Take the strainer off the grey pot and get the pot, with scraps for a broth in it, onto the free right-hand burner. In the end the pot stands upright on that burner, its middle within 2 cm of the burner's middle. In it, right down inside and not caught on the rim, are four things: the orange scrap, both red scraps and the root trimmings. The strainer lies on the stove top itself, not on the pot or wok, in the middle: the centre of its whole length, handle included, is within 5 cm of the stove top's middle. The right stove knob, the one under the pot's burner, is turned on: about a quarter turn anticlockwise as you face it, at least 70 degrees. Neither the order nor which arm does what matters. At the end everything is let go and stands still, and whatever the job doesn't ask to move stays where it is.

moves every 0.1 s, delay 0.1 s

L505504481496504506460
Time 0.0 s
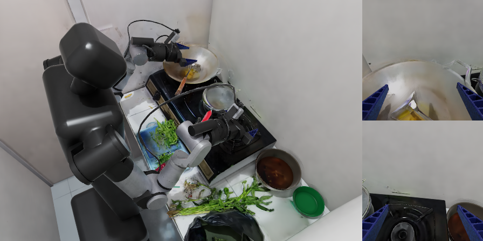C554 R571697391578529555558498419104e477718326 L517696493590527534535499406104e412720450

L511508463491507511460
L516507446490509515468e531480522
L516510439490509520488e538473523
L515511436493508523500
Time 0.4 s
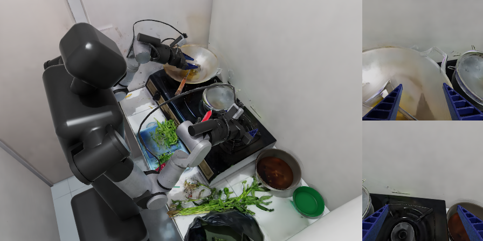C554 R571697391578529555558498419104e477718326 L521701477586547521528492404061e421714454

L514511435494506523500
L512512438495504522500e546461504
L510511443496502521500e536443530
L507514446499500523500
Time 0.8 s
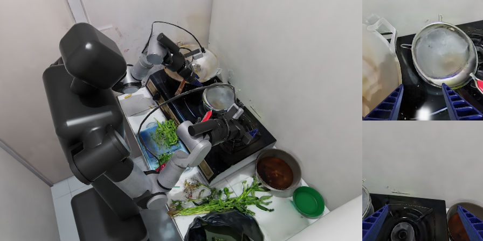C554 R571697391578529555558498419104e477718326 L526707450567574508524489403059e441700456

L507516444501499524500
L507518444501497521500
L506518450502495518500
L504519459502494512500
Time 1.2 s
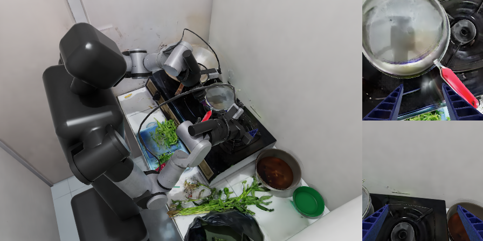C554 R571697391578529555558498419104e477718326 L529714427541591508529495404059e456680454

L503517468502493506500
L501510484501496503500e506489488
L501502495e503490501
L502499504
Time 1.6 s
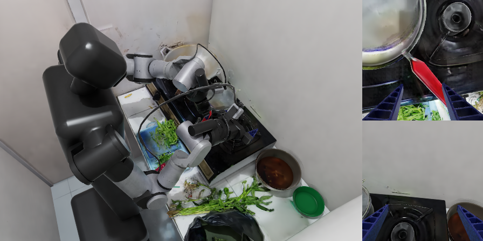C554 R571697391578529555558498419104e477718326 L530719416532594511536499407059e462674443

hold
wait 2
L502502499501500497500
L503504498502500494500
L504508498503501493500
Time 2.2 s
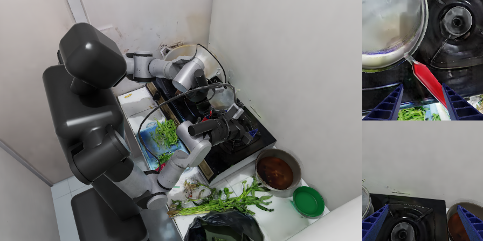C554 R571697391578529555558498419104e477718326 L531719416534593513536500407059e461674444

L505509498503501492500e496499513
L505512499503501493500e497496515
L506512501504501493500
L504512500502501496500
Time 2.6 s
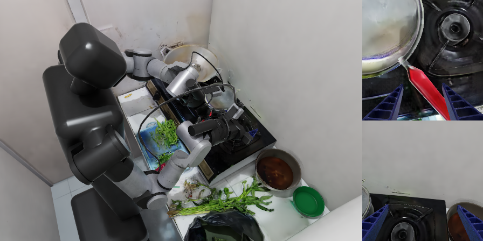C554 R571697391578529555558498419104e477718326 L534723415544588516535500406059e460675448

L502512500
L496506506501499499500e499490512
L490502511500497499500e497487518
L487498517501498499460
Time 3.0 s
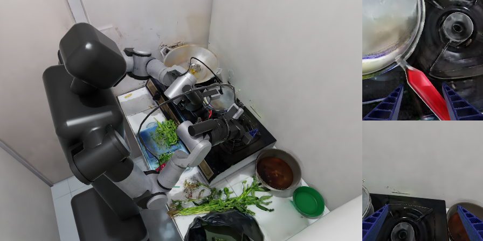C554 R571697391578529555558498419104e477718326 L533727417546587518536499407059e459675451

L485499516500497500460
L486500517500497501460
L489499515500497501471e494491517
L491499514500497500473e495488515
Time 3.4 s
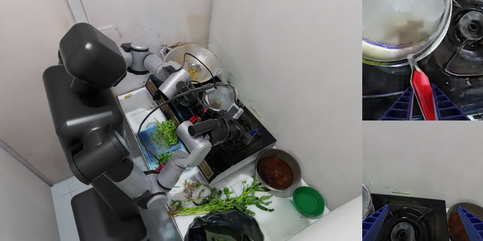C554 R571697391578529555558498419104e477718326 L528727423545587520540500409027e456674458

L494499513501499499475
L497500506500500500475
L499500502500500500476
hold
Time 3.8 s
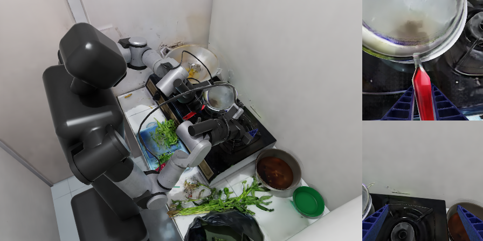C554 R571697391578529555558498419104e478718326 L525726427545587521542500409025e454671462

hold
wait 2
R498503507497499506460 L500490501
R495507513494498512460 L500480502
R493507522492496516460e541476511 L502469508501498499490
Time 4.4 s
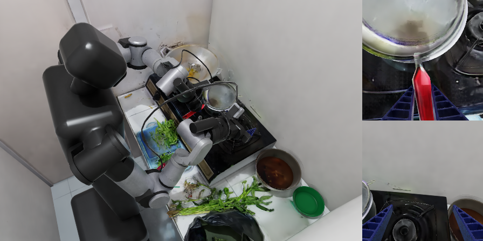C554 R570699393576535555559499419081e481716328 L525724427545587521542500409025e454670463

R492510526491495519468e544469513 L503464514501497498490e500469508
R491511530490495520480 L504465523501496497490e495467514
R490513532491495520492 L505468531503496495490
R490515535491495521500 L503479531503495496490
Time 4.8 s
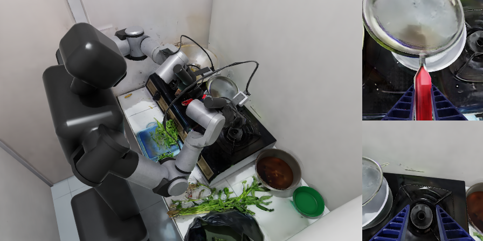C554 R566704403559561553563506423041e497704336 L526711435547585525547500412024e454660466

R490518536491495521500e527460525 L503486530502495496490
R490519536492495519500e523461521 L503492526501496496490e489486514
R493522532492496517500 L502496522501497497490e490486512
R494522529494497512500 L501498512
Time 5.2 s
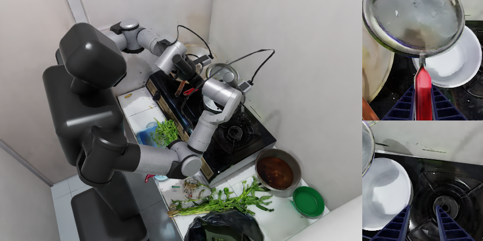C554 R562712418535581548566515426040e506690347 L527706447549582530552499415023e450656472

R495522524496498508500 L500499503
R498514512498500504500e503490505
R499505503e504495497 Le500494500
R502500498 Le500494500
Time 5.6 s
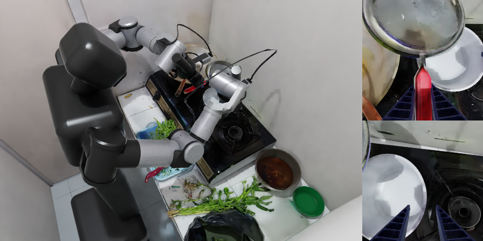C554 R560718426525586544566518427040e507684354 L527706449550581531553500415023e449654473

hold
hold
hold
R503507505
R506514509
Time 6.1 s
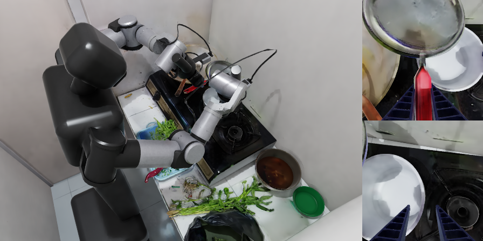C554 R560719426526586544566518427040e507683353 L527706449550581531553500415023e448653473

R505519510
R505519509
R504517507e501497501
R503514505e502497500
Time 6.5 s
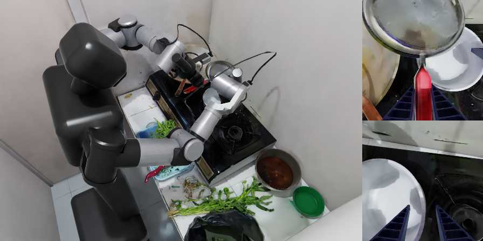C554 R563725430526586545566518427040e506683355 L527706449550581531553500415023e448653473

R503508501499500500460
R500503500500499500460
R499500501500499500473
R500500500500500500493
